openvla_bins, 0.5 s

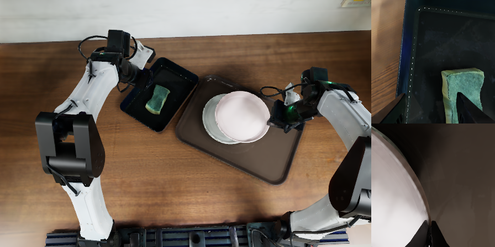R 278 -2 768, -32 26 91, 91 35 22, 3. L -139 -154 811, 28 -3 96, 89 39 -25, 44. Camera 790, 0 -36 -93

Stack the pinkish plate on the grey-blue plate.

112 125 132 127 130 131 0 115 118 135 118 136 135 94
